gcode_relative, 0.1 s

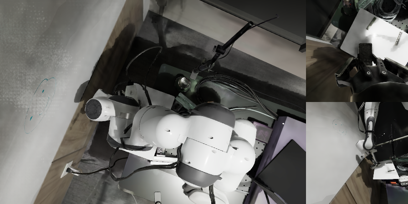R 410 -19 87, -25 -15 -96, -51 86 0, 50. Camera 305 -14 1545, 1 -4 -100, -93 -37 0

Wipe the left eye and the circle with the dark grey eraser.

G91 G1 X-0.1 Y2.7 Z22.2 A0.3 B-1.9 C-0.5 S9.2
